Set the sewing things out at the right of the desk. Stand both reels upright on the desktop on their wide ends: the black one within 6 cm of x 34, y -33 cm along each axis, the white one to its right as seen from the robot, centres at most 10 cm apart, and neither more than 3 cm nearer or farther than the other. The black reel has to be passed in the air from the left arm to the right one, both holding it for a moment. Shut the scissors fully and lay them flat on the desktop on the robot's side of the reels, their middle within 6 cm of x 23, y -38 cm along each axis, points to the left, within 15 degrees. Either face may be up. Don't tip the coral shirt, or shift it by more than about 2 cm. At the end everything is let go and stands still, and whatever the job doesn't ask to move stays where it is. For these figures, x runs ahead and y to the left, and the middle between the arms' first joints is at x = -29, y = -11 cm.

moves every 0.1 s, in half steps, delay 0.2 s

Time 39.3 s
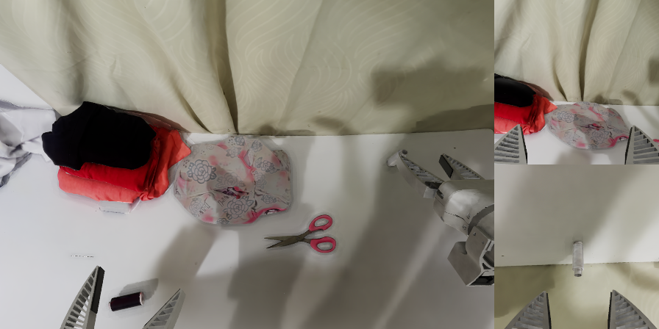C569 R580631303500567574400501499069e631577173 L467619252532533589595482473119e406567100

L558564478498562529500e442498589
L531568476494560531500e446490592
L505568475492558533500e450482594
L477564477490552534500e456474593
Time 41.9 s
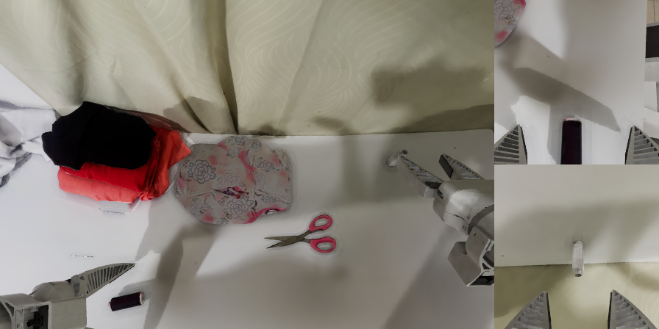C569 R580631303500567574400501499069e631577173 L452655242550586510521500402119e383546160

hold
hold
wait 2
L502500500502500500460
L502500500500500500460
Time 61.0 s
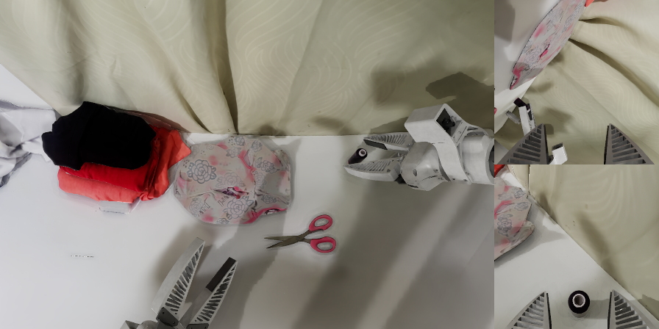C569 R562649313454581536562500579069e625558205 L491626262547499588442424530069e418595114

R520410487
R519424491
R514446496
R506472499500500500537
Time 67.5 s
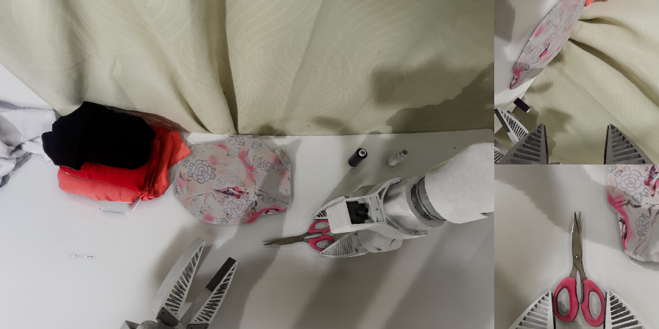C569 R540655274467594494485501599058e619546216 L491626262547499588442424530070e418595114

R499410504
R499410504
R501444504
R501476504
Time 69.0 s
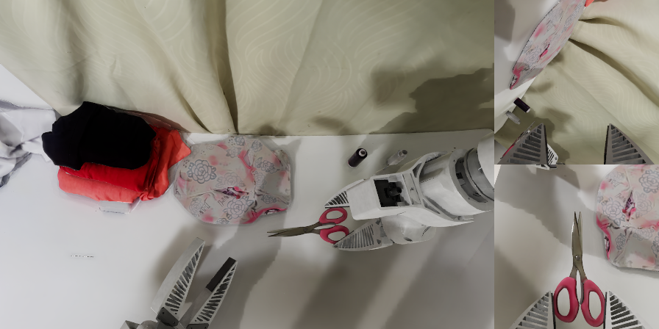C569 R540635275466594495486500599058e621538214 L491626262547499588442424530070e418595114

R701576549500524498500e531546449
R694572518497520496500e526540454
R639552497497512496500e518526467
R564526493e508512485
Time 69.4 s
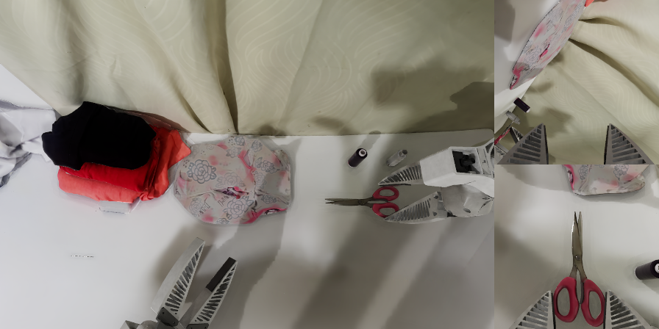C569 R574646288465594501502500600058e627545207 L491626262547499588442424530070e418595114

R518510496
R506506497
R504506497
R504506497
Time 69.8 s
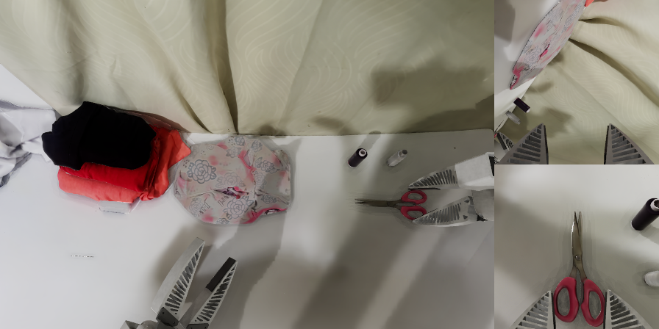C569 R587650288466594502506500600058e628548203 L491626262547499588442424530070e418595114

R506506497
R504504499
hold
hold
hold
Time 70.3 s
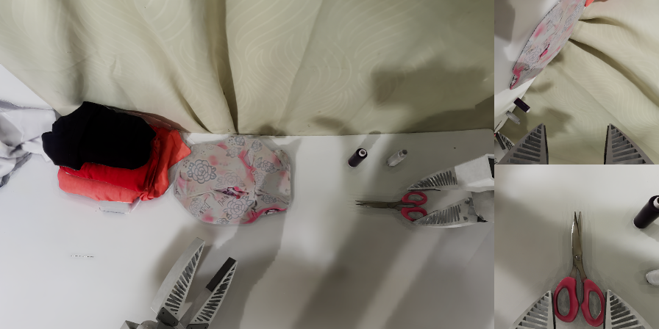C569 R587651288466594501505500600058e629548203 L491626262547499588442424530070e418595114

hold
R500508502
R500518500
R498522500
R498520500
R498514500
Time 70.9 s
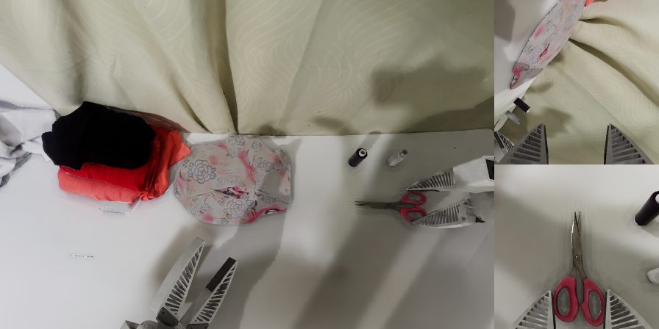C569 R587653288466594501505500600058e628549203 L491626262547499588442424530070e418595114

R498510498
R498506498
R498504498
R498502500500500500523
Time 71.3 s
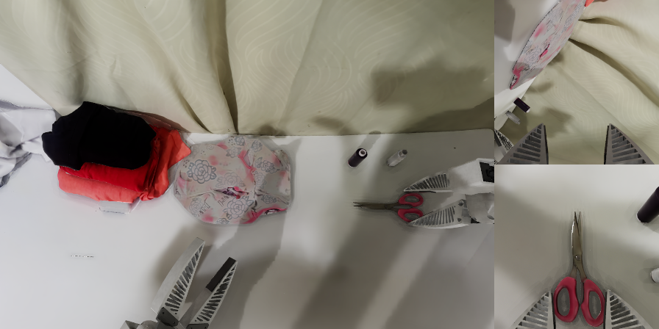C569 R587655288466594502505500600058e628550204 L491626262547499588442424530070e418595114

R498500500500500500523
R498500498500500500515
hold
R500482498e502480502
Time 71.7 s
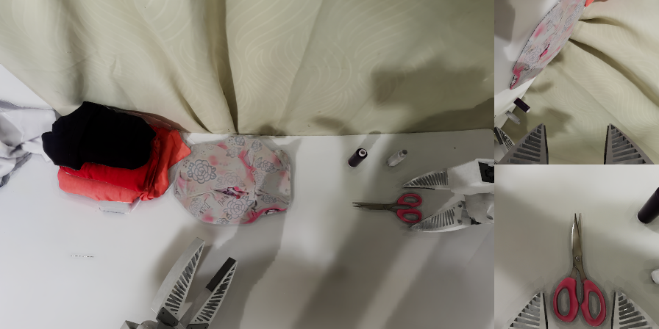C569 R587656288466594502505500600078e628550204 L491626262547499588442424530070e418595114

R502462500e506472499
R496422515
R497408508
R499438506
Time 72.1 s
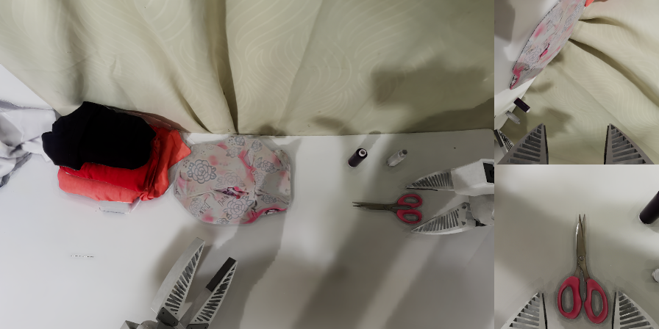C569 R587652287467594501505501600079e628547203 L491626262547499588442424530070e418595114

R501472510
R501492506
R501494504
R501494504
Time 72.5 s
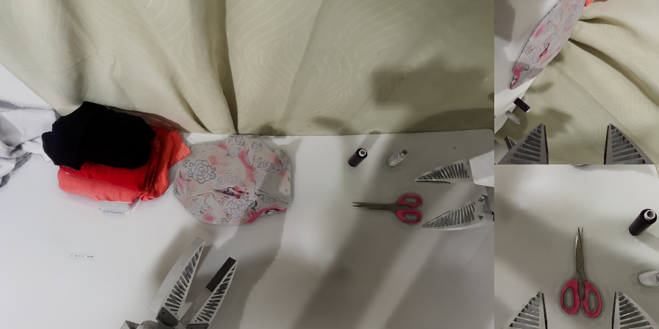C569 R587643287466594501505501600079e630544202 L491626262547499588442424530070e418595114

R503494504
R502496502
R500498502
hold
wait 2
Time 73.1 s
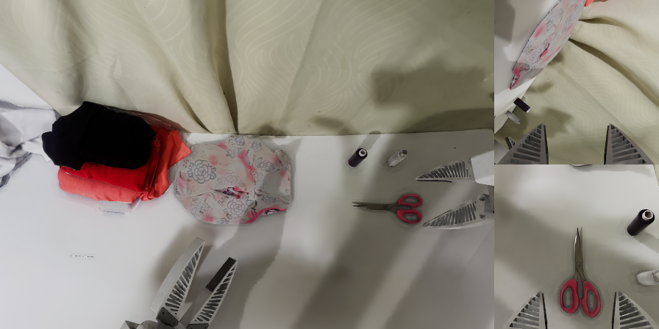C569 R587643288466594501505500600079e630543202 L491626262547499588442424530070e418595114

hold
hold
hold
hold
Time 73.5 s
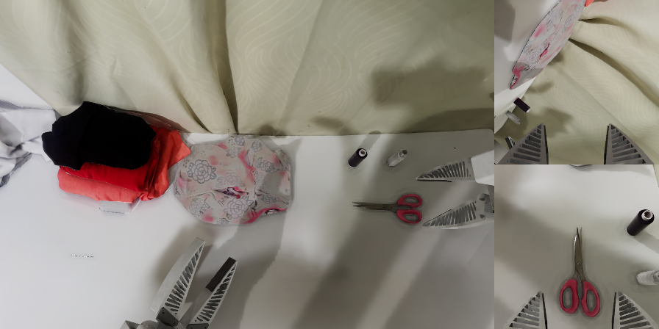C569 R587642288466594501505500600079e630543202 L491626262547499588442424530070e418595114

hold
hold
hold
hold
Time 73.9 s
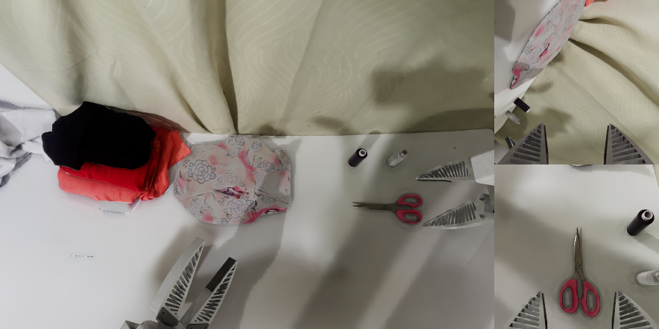C569 R587642288466594501505500600079e630543202 L491626262547499588442424530070e418595114

hold
hold
hold
hold
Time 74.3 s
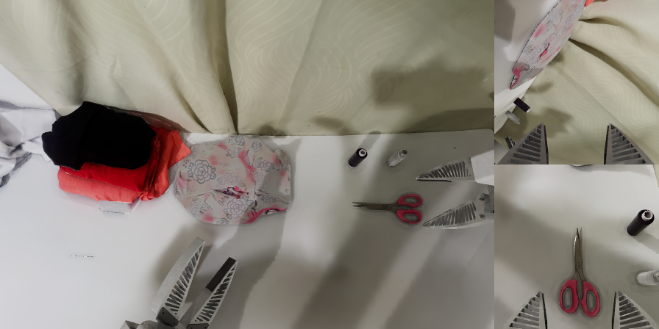C569 R587642288466594501505500600079e630543202 L491626262547499588442424530070e418595114

done
